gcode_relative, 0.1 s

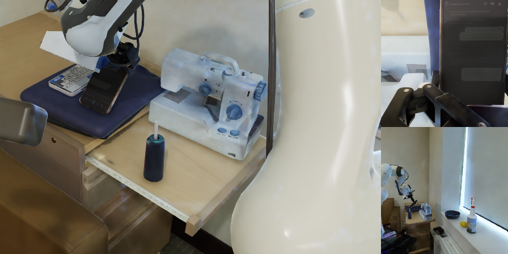R 688 228 127, 38 -29 -88, 60 80 0, 76. Camera -292 226 735, 77 -15 -62, -10 -99 11

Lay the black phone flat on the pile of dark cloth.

G91 G1 X6.5 Y-4.6 Z-9.2 A0.0 B0.0 C0.0 S36.2
